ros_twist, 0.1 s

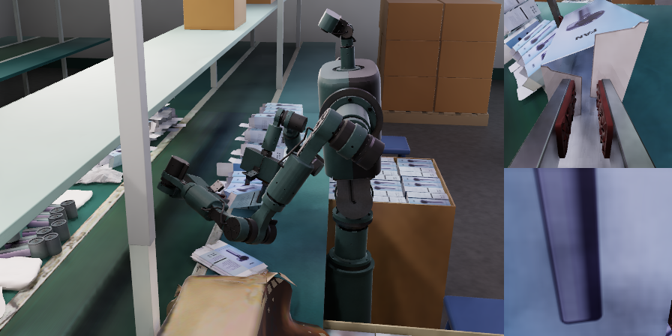R 298 -80 103, 29 18 -94, 80 -58 14, 59. L 374 36 133, -41 -80 -43, -72 58 -39, 13. Camera 49 1706 857, 13 -93 -34, -99 -14 0

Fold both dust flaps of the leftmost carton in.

right_twist: {linear: {x: 0.000, y: 0.000, z: 0.000}, angular: {x: 0.00, y: 0.00, z: 0.00}}
right_gripper: {position: 0.055}
left_twist: {linear: {x: 0.015, y: 0.016, z: 0.004}, angular: {x: 0.03, y: 0.05, z: 0.02}}
left_gripper: {position: 0.012}
